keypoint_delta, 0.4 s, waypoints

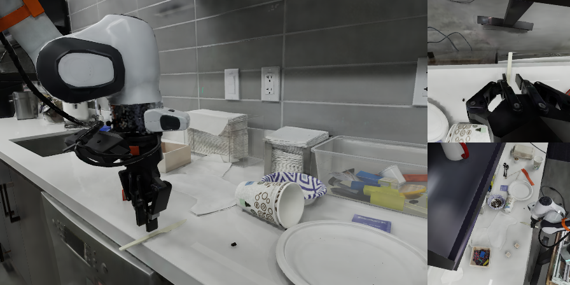R -130 254 477, 0 100 -1, -71 0 70, 29. Camera 288, -1 22 97, 100 3 0

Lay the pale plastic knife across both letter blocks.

R504522502502500497496500504
